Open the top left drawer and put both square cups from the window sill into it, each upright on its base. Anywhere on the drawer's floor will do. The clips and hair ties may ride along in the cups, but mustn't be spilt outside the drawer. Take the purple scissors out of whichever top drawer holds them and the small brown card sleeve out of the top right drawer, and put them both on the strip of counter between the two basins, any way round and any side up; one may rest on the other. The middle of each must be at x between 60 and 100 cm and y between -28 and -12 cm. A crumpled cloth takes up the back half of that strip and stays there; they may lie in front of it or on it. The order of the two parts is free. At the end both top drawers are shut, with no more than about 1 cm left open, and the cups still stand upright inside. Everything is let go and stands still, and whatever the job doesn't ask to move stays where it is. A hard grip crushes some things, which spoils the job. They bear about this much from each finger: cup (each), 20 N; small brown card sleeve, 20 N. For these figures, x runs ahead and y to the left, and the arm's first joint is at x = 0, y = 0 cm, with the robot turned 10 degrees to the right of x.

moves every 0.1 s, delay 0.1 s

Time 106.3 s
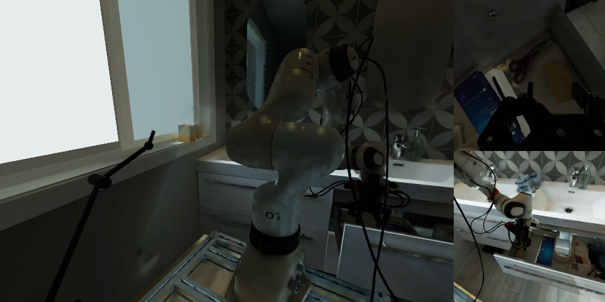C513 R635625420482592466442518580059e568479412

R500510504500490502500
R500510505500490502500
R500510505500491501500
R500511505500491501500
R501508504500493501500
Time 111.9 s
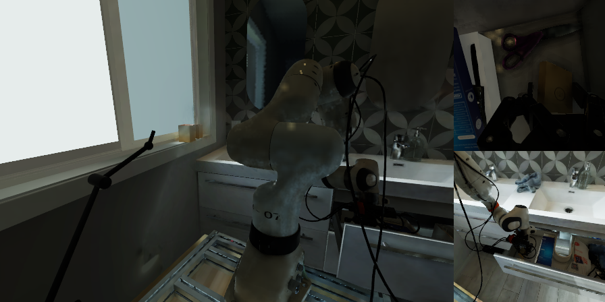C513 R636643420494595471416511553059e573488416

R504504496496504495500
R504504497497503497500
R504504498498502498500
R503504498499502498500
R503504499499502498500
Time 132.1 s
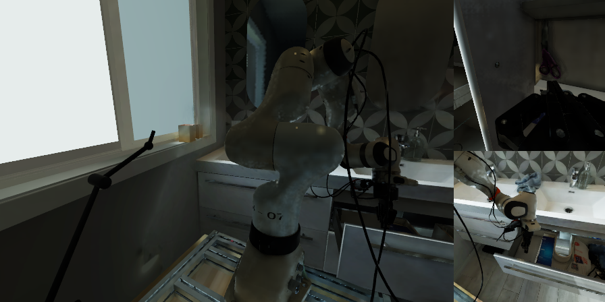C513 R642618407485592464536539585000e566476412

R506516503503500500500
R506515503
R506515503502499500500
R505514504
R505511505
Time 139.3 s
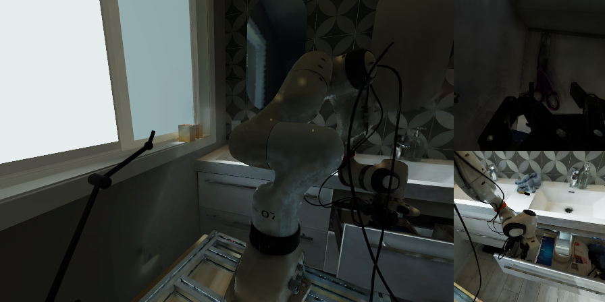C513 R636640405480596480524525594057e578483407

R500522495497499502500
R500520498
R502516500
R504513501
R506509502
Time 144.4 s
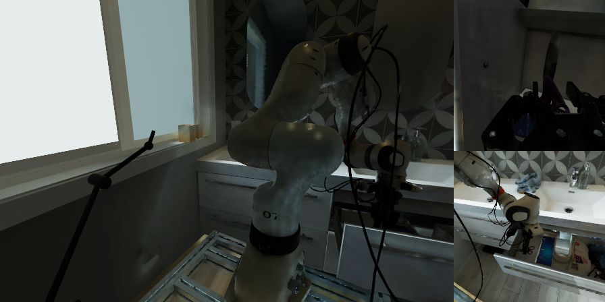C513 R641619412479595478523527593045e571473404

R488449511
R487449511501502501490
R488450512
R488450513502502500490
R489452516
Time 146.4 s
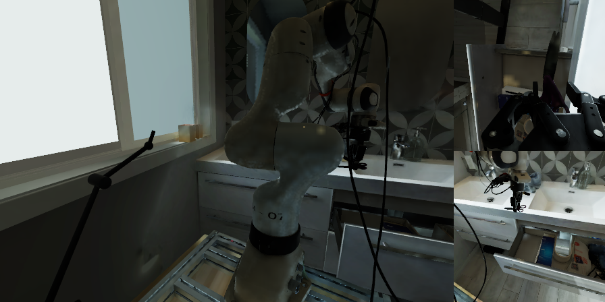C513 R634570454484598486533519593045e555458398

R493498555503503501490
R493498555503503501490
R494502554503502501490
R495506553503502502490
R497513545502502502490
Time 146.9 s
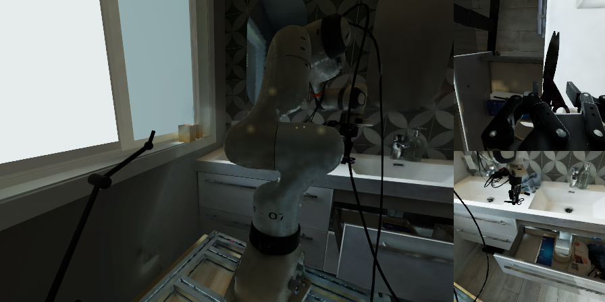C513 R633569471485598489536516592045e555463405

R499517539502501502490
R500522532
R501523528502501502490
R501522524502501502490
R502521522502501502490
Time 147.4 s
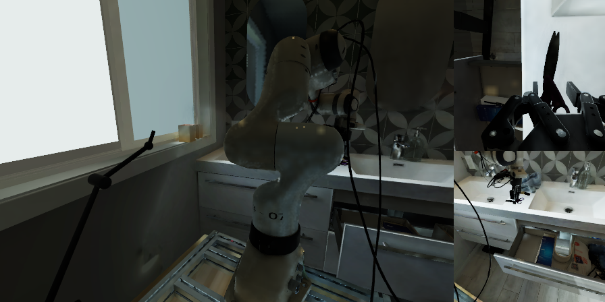C513 R633575481485598489537516592045e558470411

R501517520503501502490
R501513518503501502490
R500508516504500502490
R500504514504500502490
R499502513504500502490
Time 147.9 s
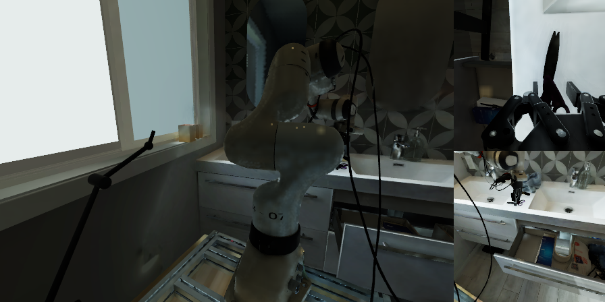C513 R634580483485598488537517591045e559474414

R498502512504500502490
R497502512504500502514
R497502512504500502510
R498502509503500502510
R499502506502500501505
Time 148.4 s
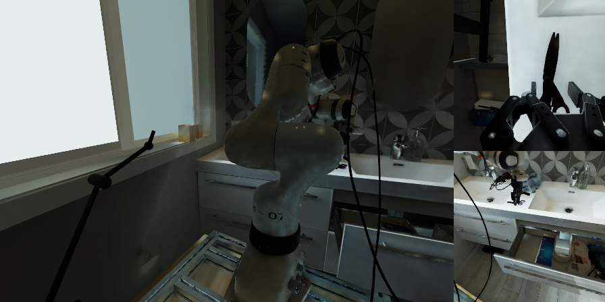C513 R633580485484598490537515591053e560475415

R500502503
hold
hold
hold
hold
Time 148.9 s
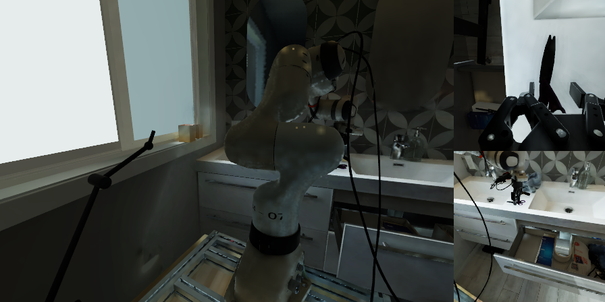C513 R633581487483598491538514592055e560475415

hold
hold
R502488500
R504477501
R505466500502500499486
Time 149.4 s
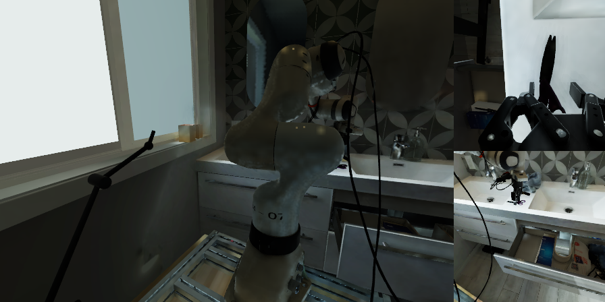C513 R634580487484598492537514592055e560475415

R505457497503500498486
R504452492506500495489
R503450488508500492500
R502452484511500489500
R500455479513500486500
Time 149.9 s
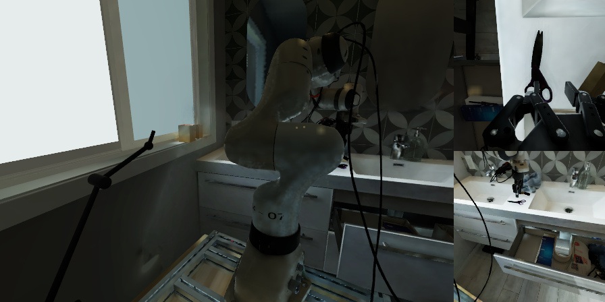C513 R639566491490600502538502592041e559470410

R496459476513500486500
R492461474513500486500
R488474476508499491500
R485487478504499495500
R486497482
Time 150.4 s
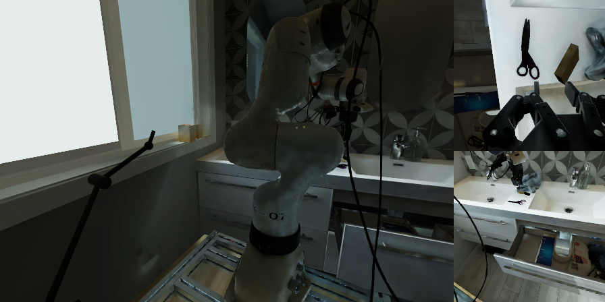C513 R643550488506598519538480590041e551457398

R489503486
R492504488
R493503489
R494501491
R496498494
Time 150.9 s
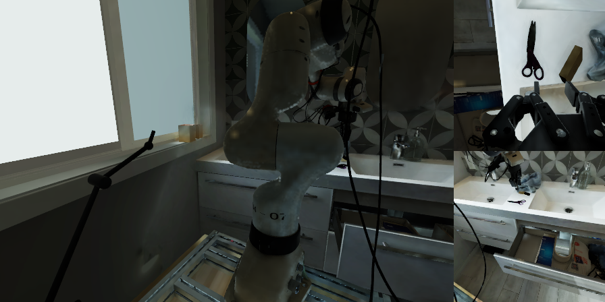C513 R641551486507598520537479591041e550455395

R498497496
R500498498
hold
hold
R501501502
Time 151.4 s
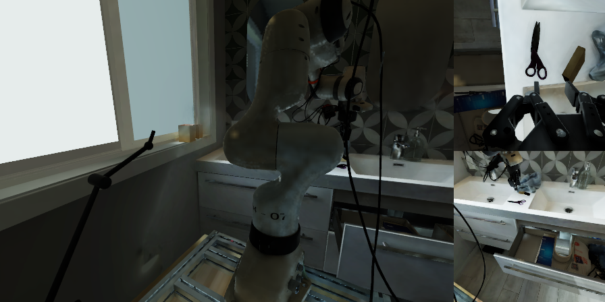C513 R639550484508598519536479591041e548454393

R501501502
R501501502
R501501502
R502501502
R502501502
R502501502
R501505489500500501484
R500508477501499502484
R499511463502499504487
R497511453503498505500
R493509449505497506500
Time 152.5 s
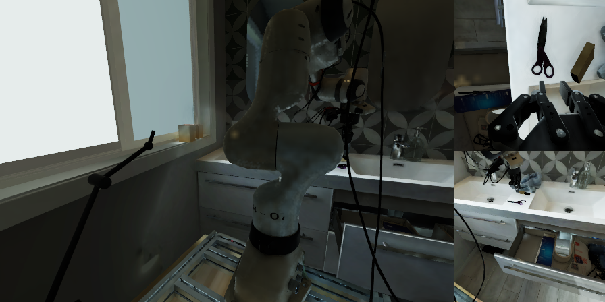C513 R640554478507598518538481591026e549453392

R490507449506496506500
R487506450507496506500
R486506452507496506500
R486507453507496506500
R487507453507497506500
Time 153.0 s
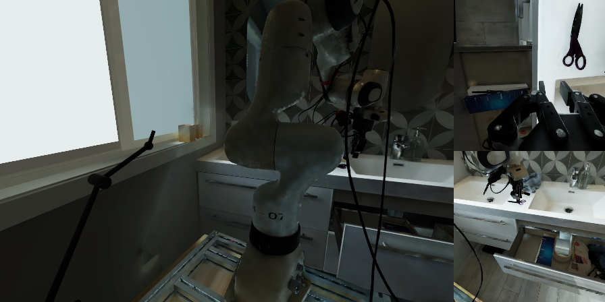C513 R640558460501598520538481591026e548450383

R488507453507497506500
R488507453507497505500
R488507454508496505500
R488507455508496505500
R488507455508497505500
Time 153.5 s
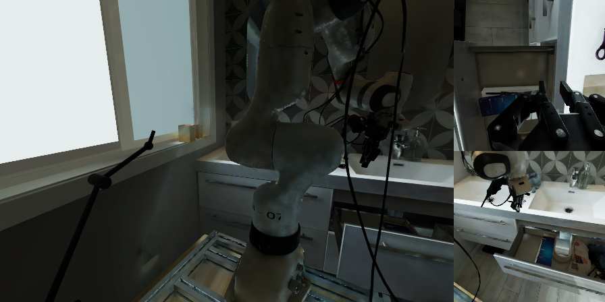C513 R639563441494597523538480591026e547447376

R488507455507497506500
R488506456507497506500
R488506456507496506500
R488505457508496506500
R488505457508496506500
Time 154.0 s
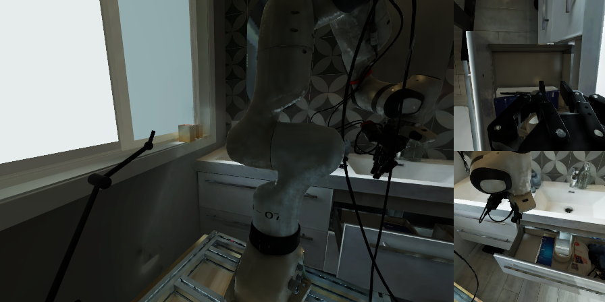C513 R638568423488596526537480590026e547446370

R488506458508497506500
R489507458508497505500
R489509460508497505500
R489511461507497504500
R490514462507497504500
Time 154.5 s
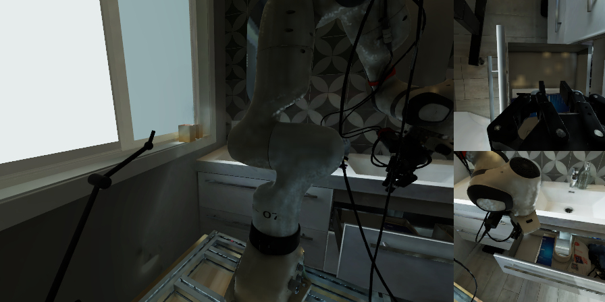C513 R636573405482594530537479590026e549446366

R491516462506498504500
R492520463506498503500
R493523463505498503500
R493526464505498502500
R494528465504498502500
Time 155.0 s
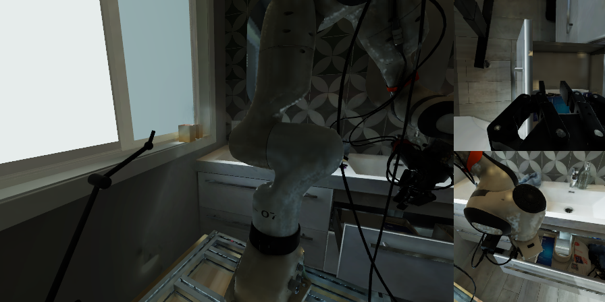C513 R633580389479592532537477590026e551447366

R494530466504498501500
R495531467504498500500
R496532467503499500500
R497533466503499499500
R498536469503499499500
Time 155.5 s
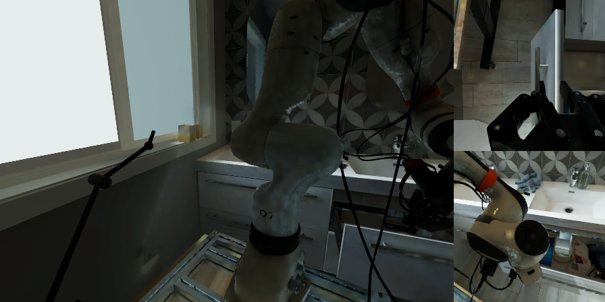C513 R630591376476591533537477590026e559450370

R499540472503499498500
R502545481
R504549489
R507549499
R510547505
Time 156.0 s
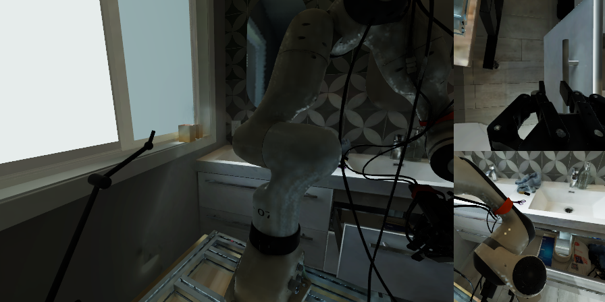C513 R627605367477591535538476589026e569456375

R514535512
R516524516
R518512519502499498500
R519505521503499497500
R520502526504500497500
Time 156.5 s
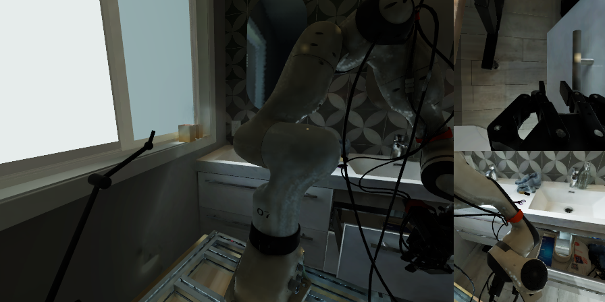C513 R629616371475591533536477590026e577464380

R521501533505501497500
R526500546507501496500
R530500556509501495500
R532500563510501495500
R533499565511501495500
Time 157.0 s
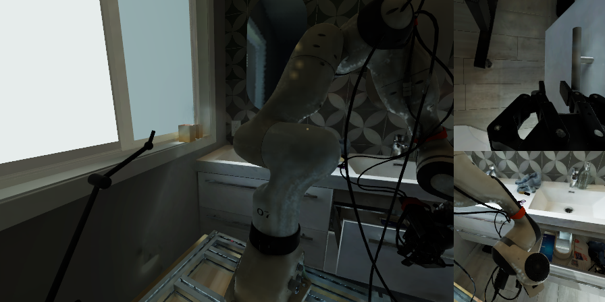C513 R633617379477590536535474590026e578465382

R533499565511501495500
R532499563511501495500
R531499561511501496500
R530500559511501496500
R530500559512501496500
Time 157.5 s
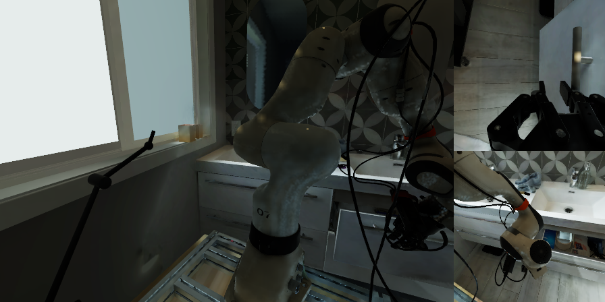C513 R640618397480588543534465587026e580468386

R530499559512501496500
R530498560512501496500
R530498561513501496500
R531497562513500496500
R531497562513500496500
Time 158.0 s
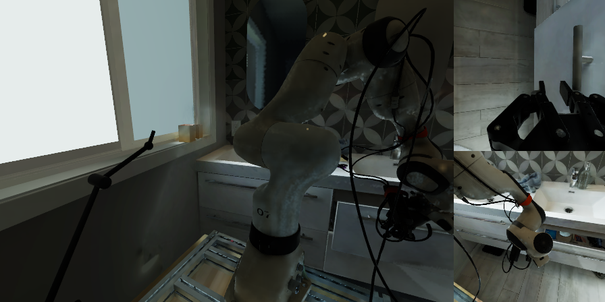C513 R647619414484585550533457584026e582472389

R531496562513500495500
R531496561513500495500
R526495549512500496500
R524494545511500496500
R522494540510500497500
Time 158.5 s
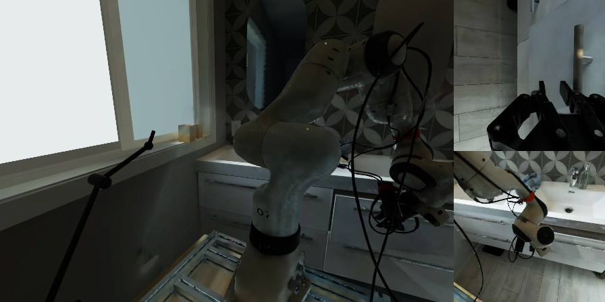C513 R653620430486581557532449580026e585477393

R520494536510500497500
R519494533509500497500
R518494531508500498500
R518493529507500498500
R516492525507500498500
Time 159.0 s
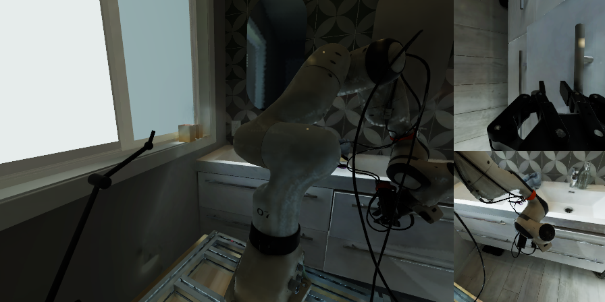C513 R657621438487580559530446579026e586480394

R515491525507501499500
R514491524506501499500
R514491525506502499500
R515491526506502499500
R515491526506502499500
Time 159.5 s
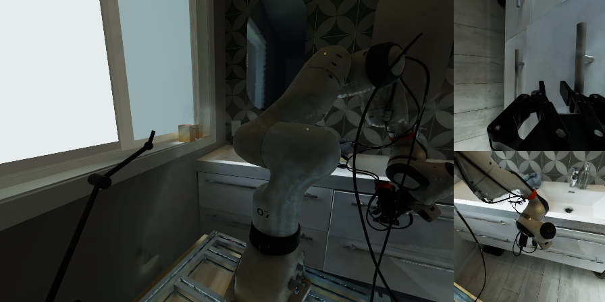C513 R658621440487579560529446579026e587482395

R514491523506502499500
R513491521505502500500
R512491519505502500500
R511491517505502499500
R510491516505501499500
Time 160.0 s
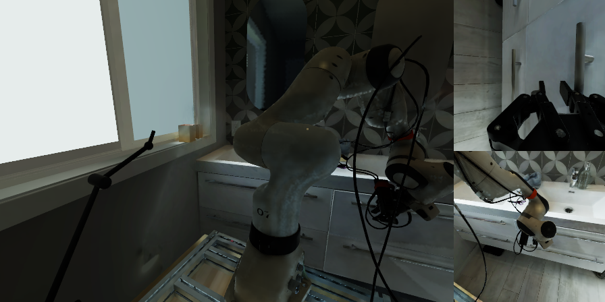C513 R659621443487579560530445578026e587483396

R510491516505501499500
R510491515505501499500
R509491513505501499500
R507491509504501500500
R506491508503501499500
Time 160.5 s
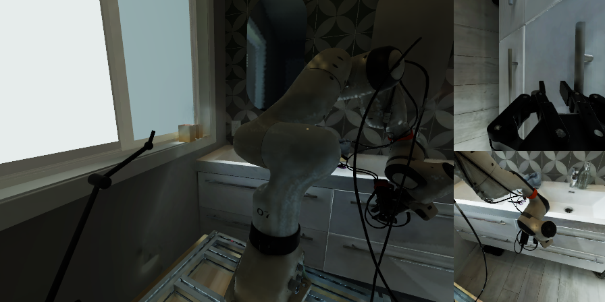C513 R660621445488578562530444577026e587484396

R507491508503500499500
R506491508
R506491508
R506491508
R506491508
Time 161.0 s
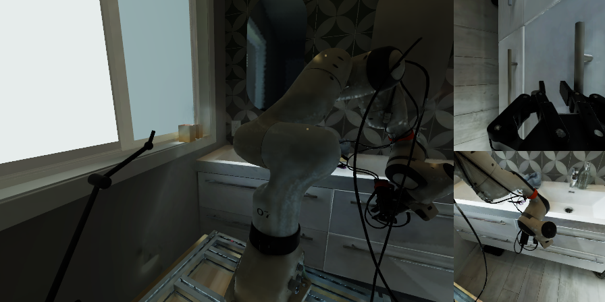C513 R660621445488578562531444577026e587483396

R506491508
R506491508
R506491508
R497487501
R487482494
R475477488501498499500
R463472482498497499500
R452469479493492499500
R444469477488488498500
R442473477482484498500
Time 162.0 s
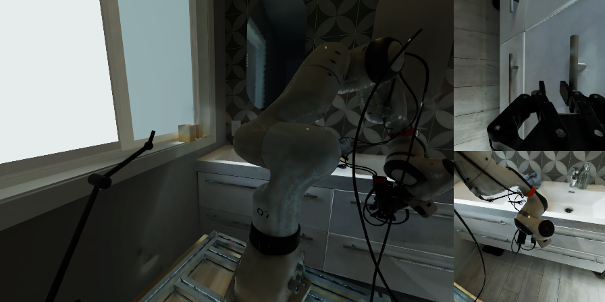C513 R655616443486578561528444578026e584478395

R442478476478483498500
R443485474475482499500
R445488472475482499500
R447491472476481498500
R449492472477481497500
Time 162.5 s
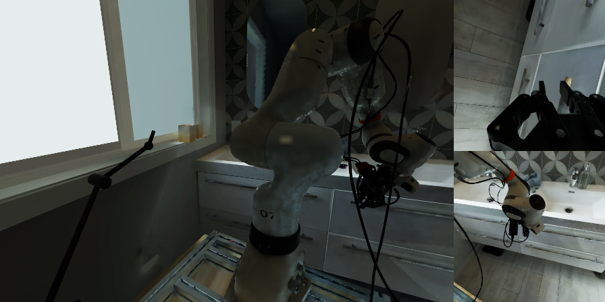C513 R640607443477590538508463593026e571467397

R450493474479480496500
R450493476481478496500
R450494479484477496500
R450495481486476495500
R451497483489475495500
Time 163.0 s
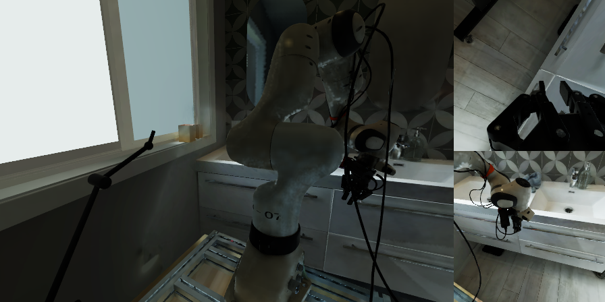C513 R625604443474596511480484597026e561462399

R451498485491474495500
R453500487493473495500
R454501488495472495500
R454501489496471496500
R454502491497470496500
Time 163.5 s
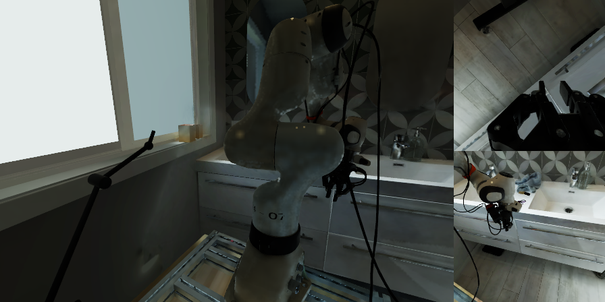C513 R612603446479598496454493588026e553458399

R454501491498470496500
R455502492498469496500
R455501492498469496500
R456501492498469497500
R457501492498469497500
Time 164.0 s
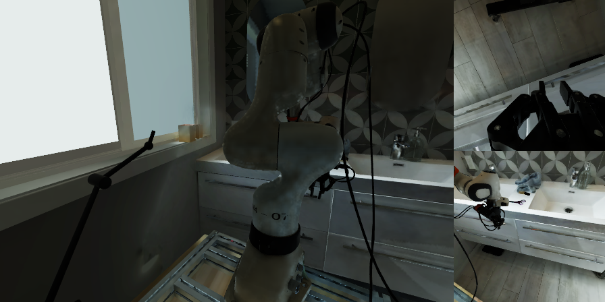C513 R596603452487598487425499566026e545456399

R458502492498469497500
R458502492498468497500
R458502493498468497500
R459502493498468497500
R460502493498468497500
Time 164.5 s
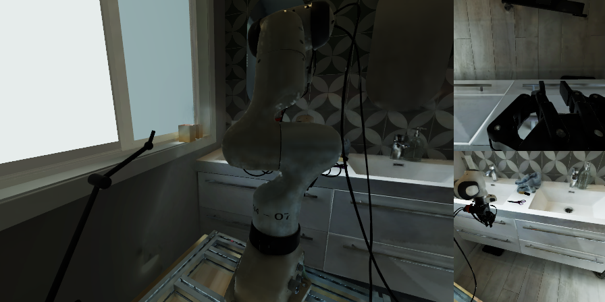C513 R581603457497598482407503536026e540454398

R461502493498469496500
R461502494498469496500
R461502495498469496500
R462502496499468496500
R463502498499468495500
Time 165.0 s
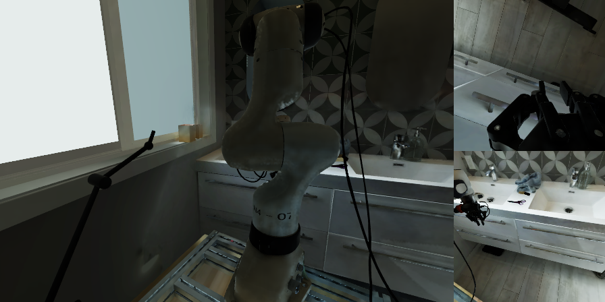C513 R568602463507598481401509506026e534453398

R464502498499469494500
R464502500500469493500
R464501502500470492500
R465502503501472491500
R465502505501473490500
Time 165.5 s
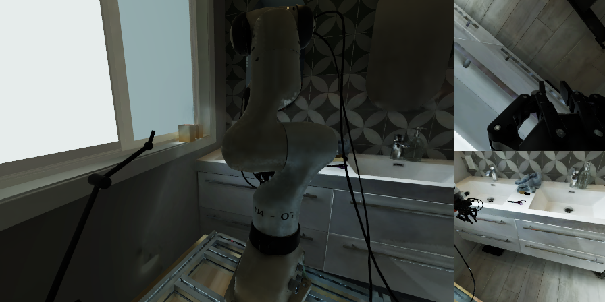C513 R554602470521597487406517470026e529453398

R466502508502473489500
R467503510503473489500
R469503514504474488500
R470505517504475487500
R472506519505476486500
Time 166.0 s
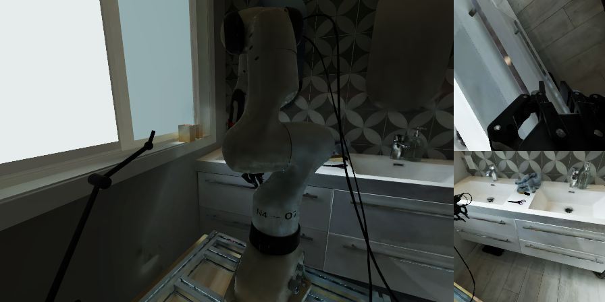C513 R538600479538592504426533442026e522453399

R473507521505476486500
R485508512503483489500
R488508511503485489500
R493507510503486489500
R493506509503486489500
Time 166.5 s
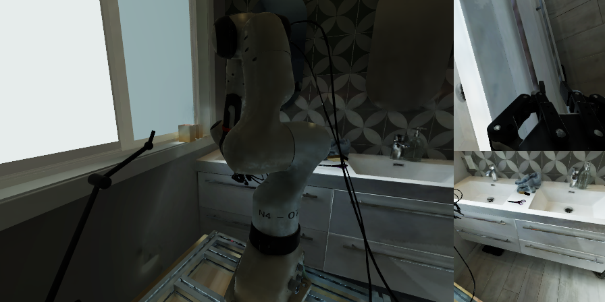C513 R526599489547586521446547430026e515456401

R496506504501489491500
R497507502501490491500
R500506501501491492500
R501506500501491492500
R501506498500492493500
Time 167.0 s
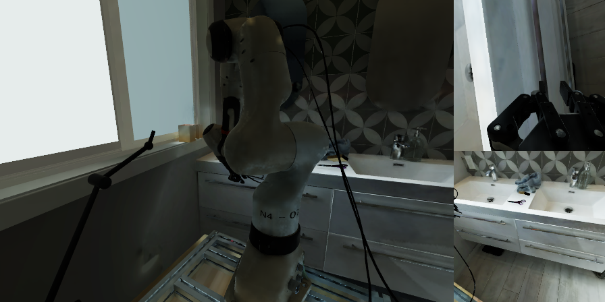C513 R522599494551580531458555428026e512458403

R502506497500493493500
R502506497500493493500
R502507497500493493500
R503507496499494494500
R505507494499495495500
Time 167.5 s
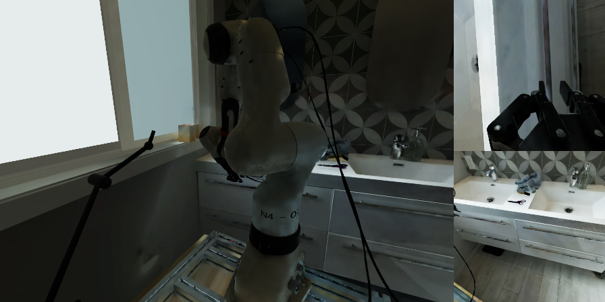C513 R519599497552577536465558427026e510459404

R507507492498496496500
R508507491498497496500
R508507490498497496500
R508507489498497496500
R507506489498497497500
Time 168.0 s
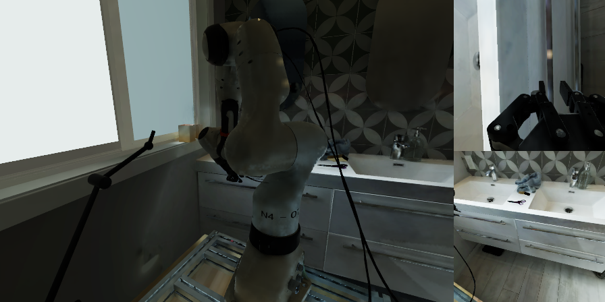C513 R519599498553576538468559426026e509459404

R505504490
R503502492
R501499496
R499498498
R499497499
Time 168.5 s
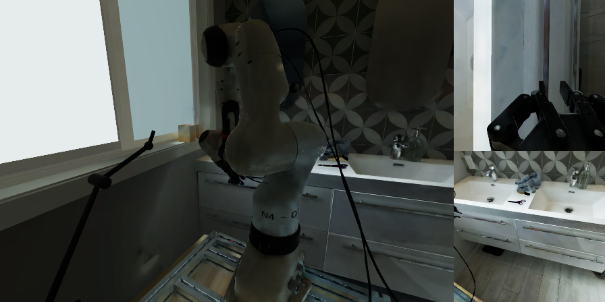C513 R521601496555575537471559425026e508460405

R499497499
R499497499
R499498499
hold
hold
hold
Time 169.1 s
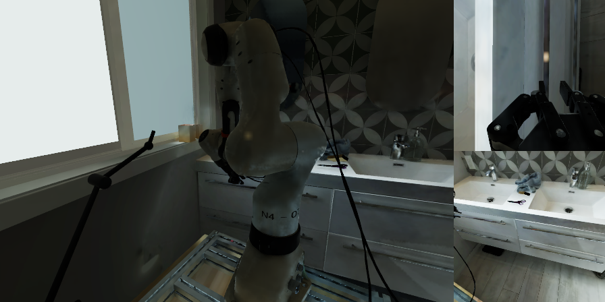C513 R521600495554575538471559425026e508459404

hold
hold
R506509505
R512517510
R515522512
R517526514
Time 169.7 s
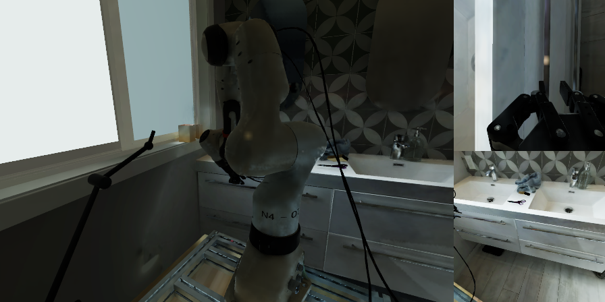C513 R522601495554575538471559425026e508460405

R514525516
R511523518
R509522518
R508521518
R509521517
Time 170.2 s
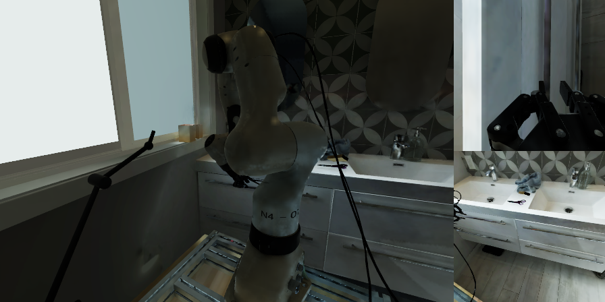C513 R527607497554575537470559425026e508463409

R509521517
R509521516
R508521515
R506520513
R504518512
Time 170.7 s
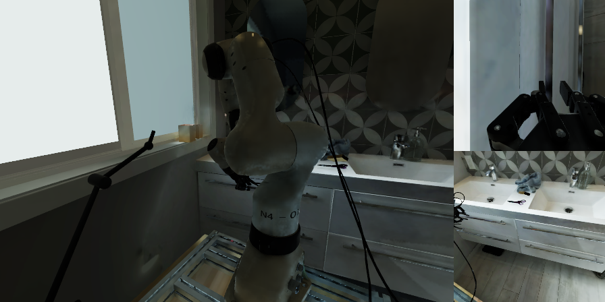C513 R530612500554575537470559425026e507467413

R502515511
R501512511
R501509510500500501474
R501508509500500501474
R501509508500500501476
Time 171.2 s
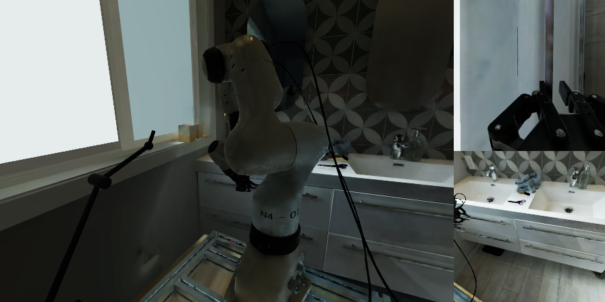C513 R530614500554575537470559425023e507469415

R500511504499500500486
R500511503499500500487
R500511503499500500487
R500511503499500500487
R500511503
R500511503
R500511503
R500511503
R494511489
R489511475498500501490
R485511466
R479511452496500501490
